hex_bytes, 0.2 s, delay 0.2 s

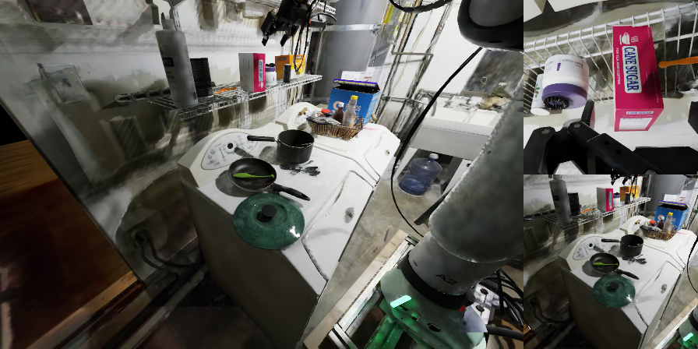R 42 -5 864, -38 76 52, -81 0 -59, 88. Camera 478, 1 58 81, 100 -2 0

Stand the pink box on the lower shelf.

7F98057FD800800800000
